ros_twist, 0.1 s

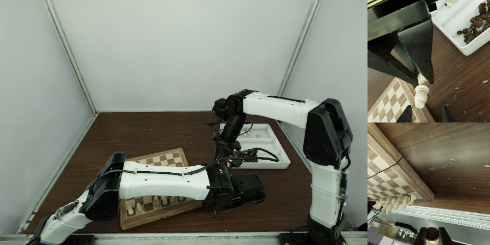R 246 -120 134, -34 37 -87, -29 -92 -28, 16. L 198 -108 136, 86 -7 -50, -38 -74 -55, 33. Camera -177 6 656, 78 0 -63, -1 -100 -1

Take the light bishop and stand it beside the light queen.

right_twist: {linear: {x: 0.000, y: 0.000, z: 0.000}, angular: {x: 0.00, y: 0.00, z: 0.00}}
right_gripper: {position: 0.000}
left_twist: {linear: {x: 0.019, y: -0.005, z: -0.016}, angular: {x: 0.00, y: 0.00, z: 0.00}}
left_gripper: {position: 0.034}
